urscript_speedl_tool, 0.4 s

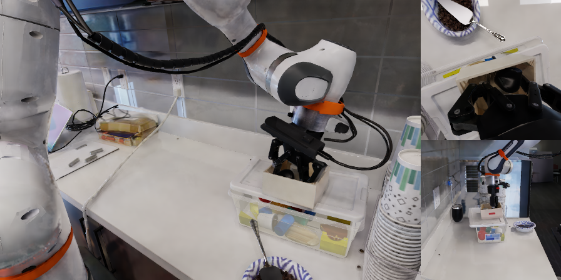R 165 400 599, -25 97 7, -64 -22 74, 66. Camera 552, -3 41 91, 100 8 0

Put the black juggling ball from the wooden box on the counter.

speedl(in_tool([0.000, 0.001, 0.000, 0.00, 0.00, 0.00]), a=5)
rq_move(78)
